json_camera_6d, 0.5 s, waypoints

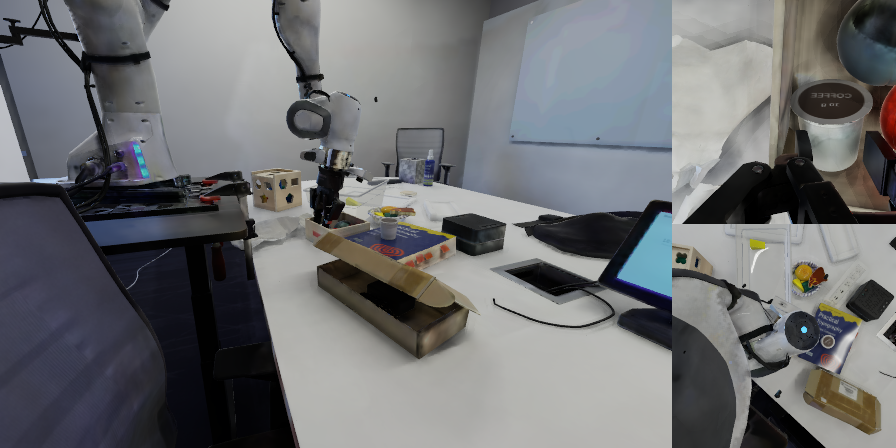R -42 2 856, -20 92 33, 58 38 -72, 37. Camera 315, 0 -95 -31
{"arm": {"position": [-0.042, 0.002, 0.856], "rotation": [0.786, -0.047, 0.616, 0.584, 0.382, -0.716], "gripper": 0.037}}

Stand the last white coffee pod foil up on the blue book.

{"arm": {"position": [-0.033, 0.009, 0.844], "rotation": [0.785, -0.064, 0.616, 0.587, 0.391, -0.709], "gripper": 0.038}}
